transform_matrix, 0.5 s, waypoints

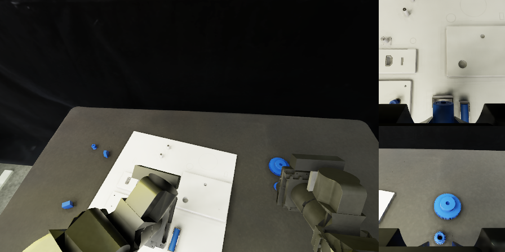R 416 -252 47, 81 1 -59, 2 -100 1, 35. L 283 76 61, 46 -9 -88, -18 -98 0, 29. Camera 198 -25 569, 62 9 -78, 10 -99 -3
right matrix: 0.591 0.017 0.806 0.416 0.016 -1.000 0.009 -0.252 0.806 0.008 -0.591 0.047; gripper: 0.035
left matrix: 0.869 -0.182 0.460 0.283 -0.160 -0.983 -0.087 0.076 0.468 0.002 -0.884 0.061; gripper: 0.029

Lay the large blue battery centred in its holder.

right matrix: 0.587 0.041 0.808 0.418 0.028 -0.999 0.030 -0.252 0.809 0.004 -0.588 0.044
left matrix: 0.869 -0.185 0.459 0.284 -0.162 -0.983 -0.088 0.076 0.467 0.002 -0.884 0.062; gripper: 0.000
